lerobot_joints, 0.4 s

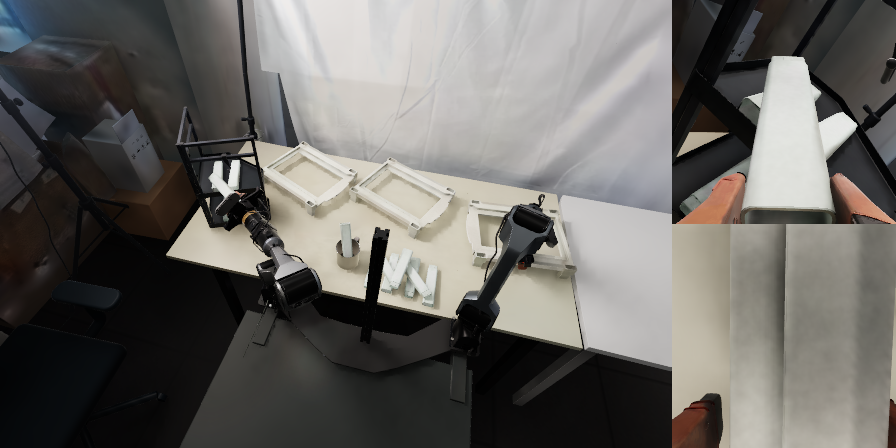R joints -20 111 -65 -19 43 77, 321 -478 41, 3 -25 -97, -100 -8 -1, 65. L joints 44 37 -10 -36 -10 3, 165 484 236, 64 74 -19, 71 -49 49, 36. Camera -542 -38 1048, 64 17 -75, 25 -97 0
{"right_j1.pos": -20.3, "right_j2.pos": 111.4, "right_j3.pos": -65.0, "right_j4.pos": -18.6, "right_j5.pos": 43.3, "right_j6.pos": 76.7, "right_grip.pos": 66, "left_j1.pos": 44.4, "left_j2.pos": 37.1, "left_j3.pos": -10.2, "left_j4.pos": -36.1, "left_j5.pos": -10.3, "left_j6.pos": 2.9, "left_grip.pos": 36}

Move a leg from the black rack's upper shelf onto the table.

{"right_j1.pos": -20.0, "right_j2.pos": 110.7, "right_j3.pos": -64.6, "right_j4.pos": -18.7, "right_j5.pos": 45.9, "right_j6.pos": 81.0, "right_grip.pos": 25, "left_j1.pos": 40.0, "left_j2.pos": 36.9, "left_j3.pos": -8.9, "left_j4.pos": -85.5, "left_j5.pos": -20.3, "left_j6.pos": 25.8, "left_grip.pos": 0}
